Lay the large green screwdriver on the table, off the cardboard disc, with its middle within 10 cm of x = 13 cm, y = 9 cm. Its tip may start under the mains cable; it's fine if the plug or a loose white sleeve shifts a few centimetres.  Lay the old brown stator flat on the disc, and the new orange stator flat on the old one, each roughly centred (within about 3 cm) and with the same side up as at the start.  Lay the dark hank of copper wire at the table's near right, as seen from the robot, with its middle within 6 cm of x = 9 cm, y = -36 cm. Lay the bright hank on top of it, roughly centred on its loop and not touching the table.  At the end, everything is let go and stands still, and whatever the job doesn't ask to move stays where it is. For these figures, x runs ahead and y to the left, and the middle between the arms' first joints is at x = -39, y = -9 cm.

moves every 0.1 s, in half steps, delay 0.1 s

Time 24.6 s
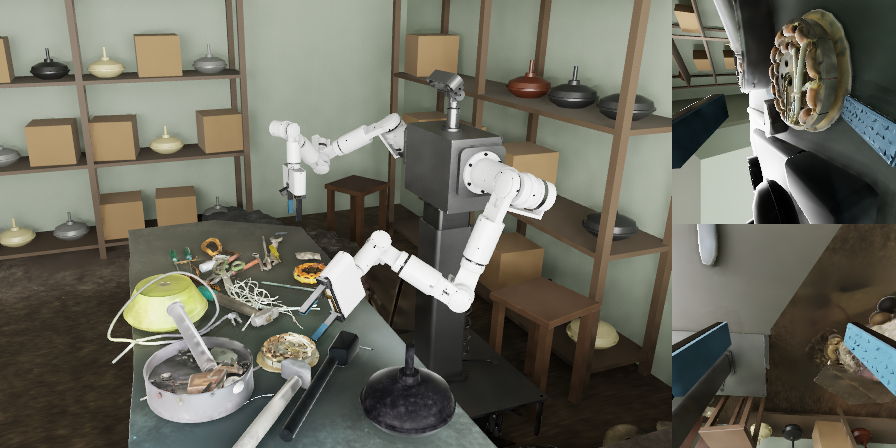C520 R460698809499600497463502593095e484660858 L483693589443545431529589534083e581695637

L507454522516494491460
L510442538524494486471
L506450577535496487484
L507466609543496486494e414420532
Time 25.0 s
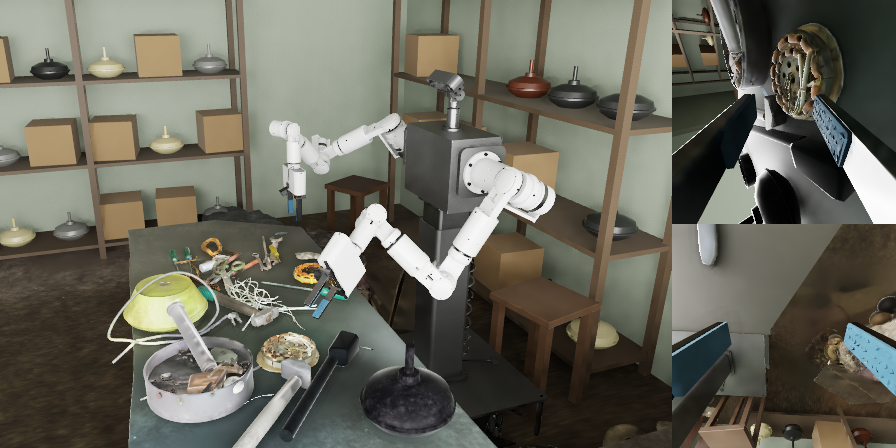C520 R460698809499600497463502593095e484660858 L485683598451561438535579550043e568685642

L507476626547498487500e426420528
L508478629547500487500
L506490634543500488500
L504500636538500490500e471456545
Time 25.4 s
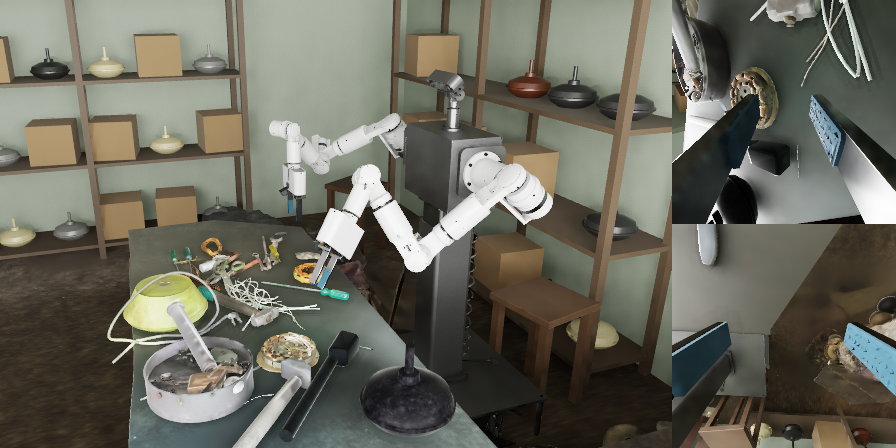C520 R460698809499600497463502593095e484660858 L487678626458583463540554574041e555671651

L506510636535500492500e483470524
L505516632531502492500
L505520632529502491500
L507518632529500491500
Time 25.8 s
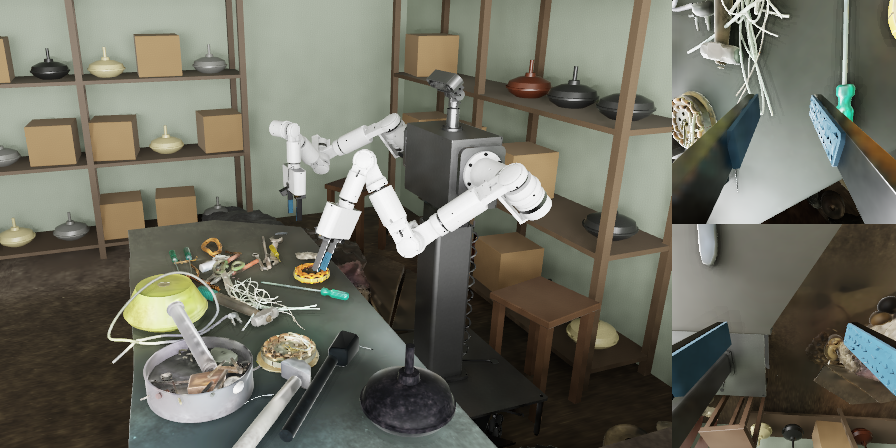C520 R460698809499600497463502593095e484660858 L488682656464592485542530586041e551665658

L507518632529502491500
L507518632529502491500
L503522627526502493500
L500526621526502493500
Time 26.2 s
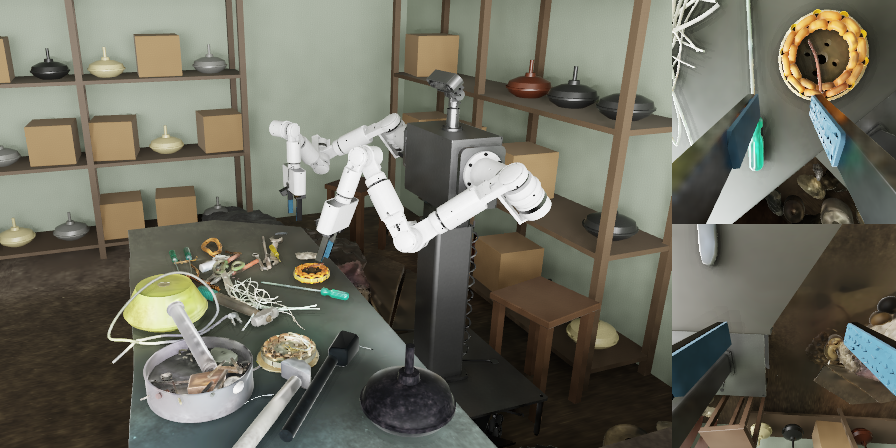C520 R460698809499600497463502593095e484660858 L489686685470595506543508590041e549662658

L492534604517500495500
L485542586507502498500e493490495
L488534557e493488491
L491524531
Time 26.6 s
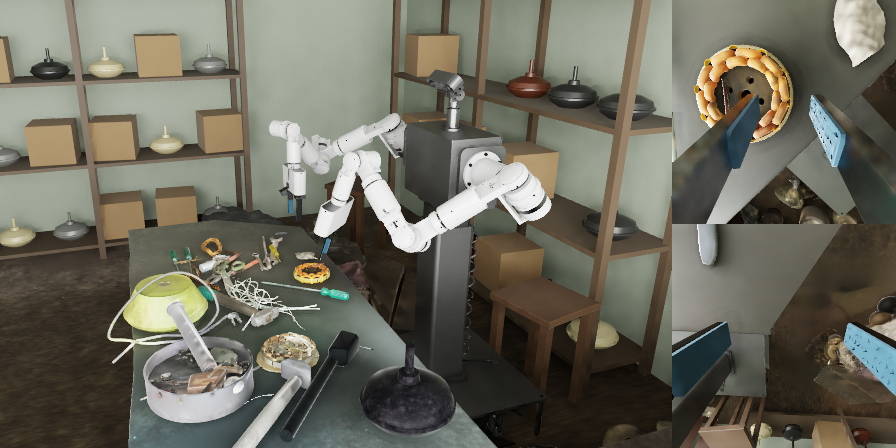C520 R460698809499600497463502593095e484660858 L487694704472595514544499590041e548660658

L493512512
L499504504e498494493
Le496494492
hold
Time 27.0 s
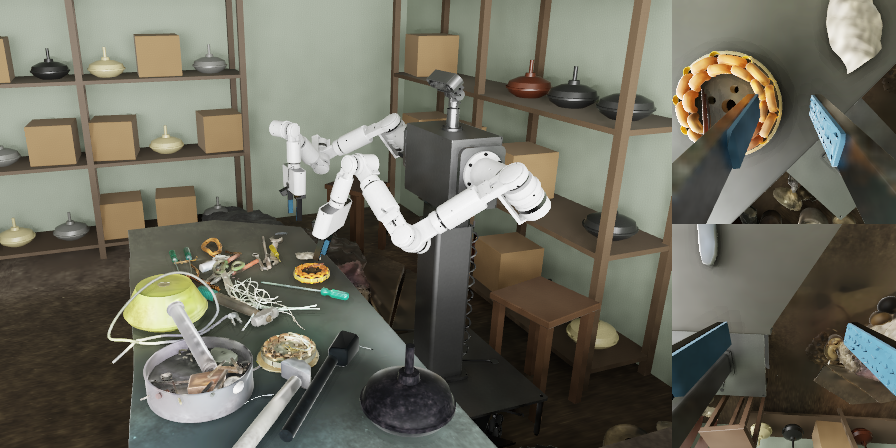C520 R460698809499600497463502593095e484660858 L486695706472595514544499590041e548660658

hold
hold
L496504494
L493510489
L491512488500498500500
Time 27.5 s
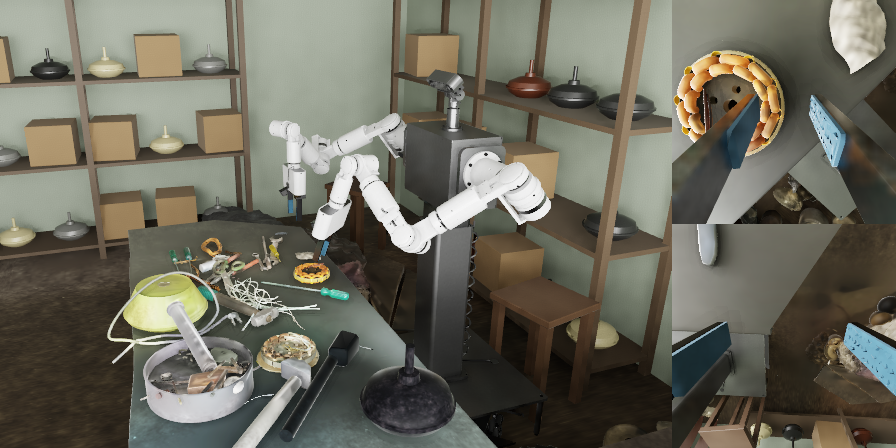C520 R460698809499600497463502593095e484660858 L485696705472595514543499590041e547659656

L491512490e492482465
L495514492e493480461
L496516492
L499514497
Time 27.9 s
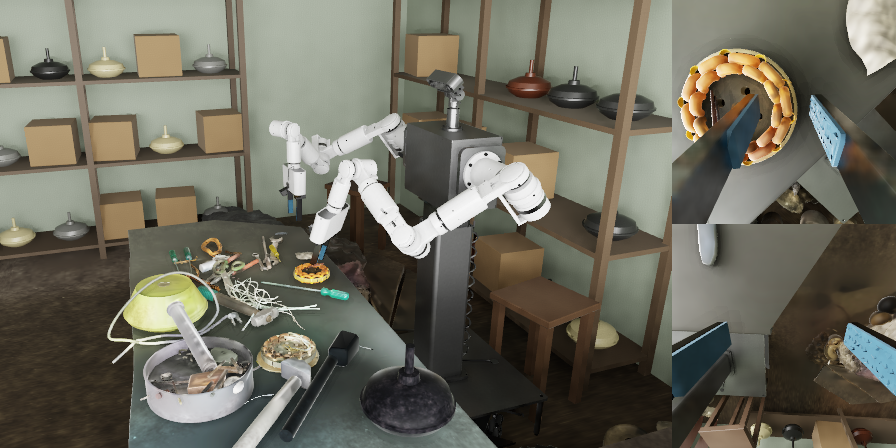C520 R460698809499600497463502593095e484660858 L484699703472595514543499590041e547658651

L500514500
L500514500
L500512500e498494489
L500506500e496490488
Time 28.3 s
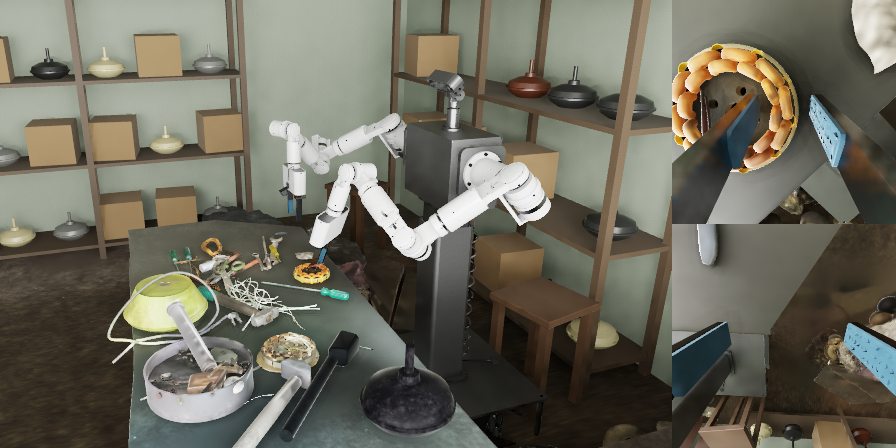C520 R460698809499600497463502593095e484660858 L484702703472595514543499590041e547659651

hold
hold
hold
L501500498501498498460
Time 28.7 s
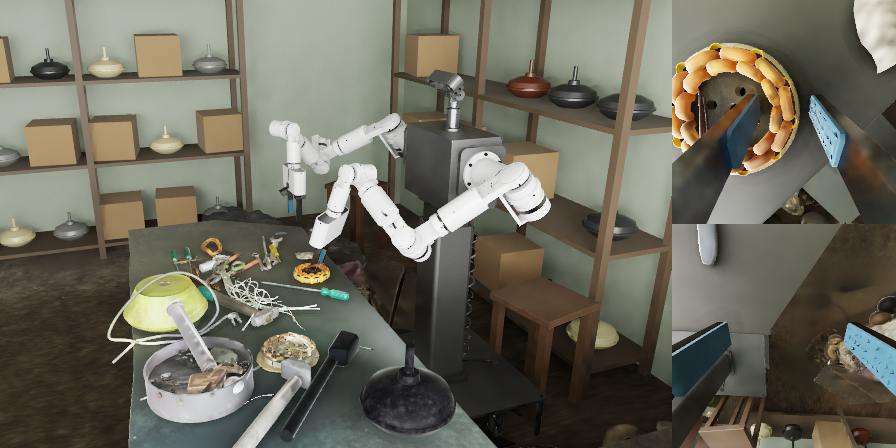C520 R460698809499600497463502593095e484660858 L484702703472595514543499590041e547658649

L501500498501498498460
L500500500500500500471
L499500502500500500481
L500498500500500500482
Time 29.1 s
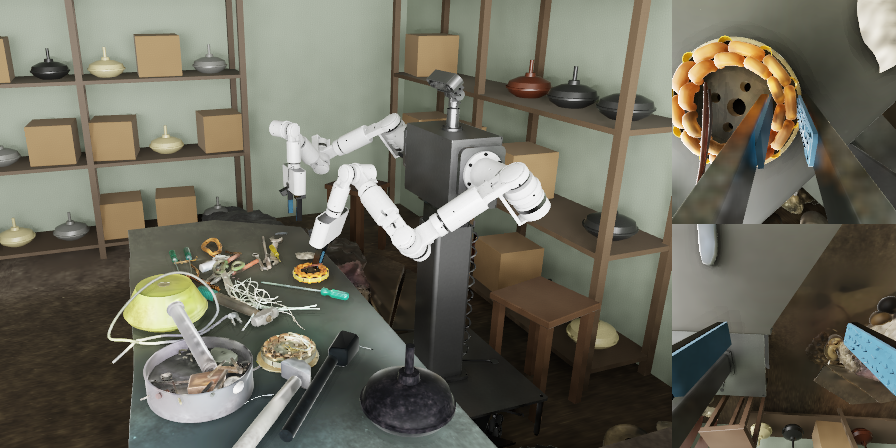C520 R460698809499600497463502593095e484660858 L484702702472595514542499591019e547657649

L500500500500500500482
L500492500
L500484500
L500466494
L498448487
L498434465499496502490
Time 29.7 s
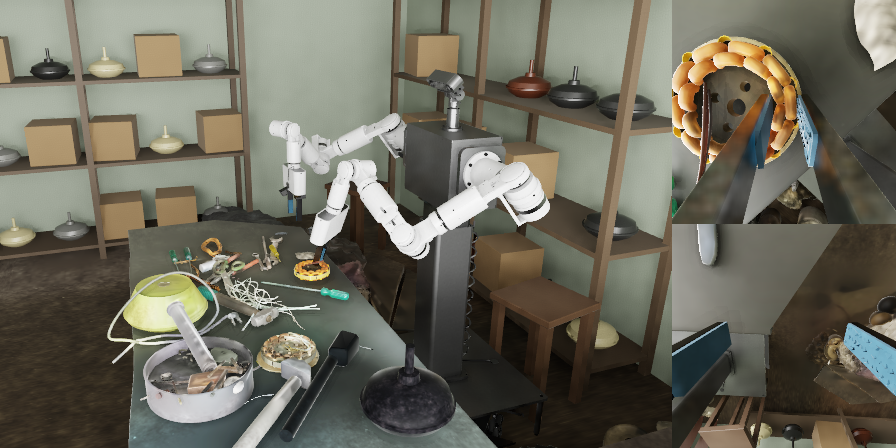C520 R460698809499600497463502593095e484660858 L484696701473595513542499591019e546654648

L497430444499492502490
L493442421500490500490e497458445
L489456407500490500490e501464434
L485470396499490502490
